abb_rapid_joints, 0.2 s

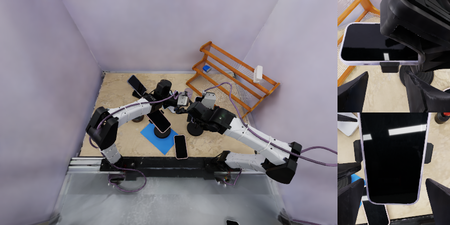R joints 53 67 64 -60 40 52, 221 -159 213, 72 -11 -68, -17 -99 -2, 89. L joints -42 101 73 5 52 37, 275 -112 218, -13 -96 -25, -93 20 -30, 52. Camera -108 12 855, 48 0 -88, 0 -100 1
T_ROB_R: MoveAbsJ [52.9,67.0,64.3,-59.6,40.4,52.4], vmax, fine, tool0;
T_ROB_R: g_MoveTo 89.0;
T_ROB_L: MoveAbsJ [-42.4,101.1,72.7,4.9,52.4,37.3], vmax, fine, tool0;
T_ROB_L: g_MoveTo 51.6;

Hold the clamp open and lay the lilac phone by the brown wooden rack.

T_ROB_R: MoveAbsJ [52.4,66.5,64.4,-58.5,39.2,51.8], vmax, fine, tool0;
T_ROB_R: g_MoveTo 89.2;
T_ROB_L: MoveAbsJ [-42.8,101.7,72.6,5.6,52.1,36.5], vmax, fine, tool0;
